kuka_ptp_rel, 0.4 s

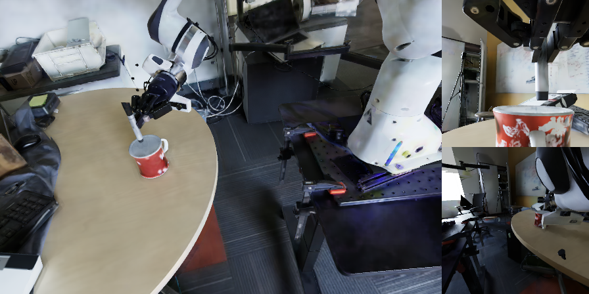R joints -51 48 21 -103 69 107 -146, 632 -103 160, 46 87 -17, 88 -47 1, 15. Camera 402 467 572, 2 -72 -69, -99 8 -11

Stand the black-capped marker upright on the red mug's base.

PTP_REL {A1 0.25, A2 0.26, A3 -0.34, A4 0.49, A5 -0.12, A6 -0.68, A7 0.41}
GRIP(0.0)
